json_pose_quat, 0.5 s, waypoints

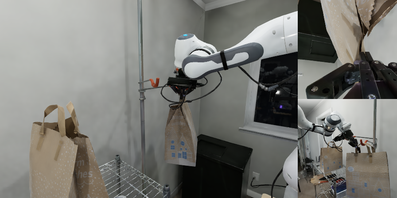R 530 -94 462, 32 -45 -84, 90 43 11, 4. Camera 62 636 594, 70 -70 -16, -71 -71 -1
{"arm": {"position": [0.530, -0.094, 0.462], "rotation": [0.266, 0.524, 0.802, -0.104], "gripper": 0.004}}

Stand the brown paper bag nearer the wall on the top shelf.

{"arm": {"position": [0.494, -0.101, 0.502], "rotation": [0.270, 0.521, 0.803, -0.104], "gripper": 0.000}}
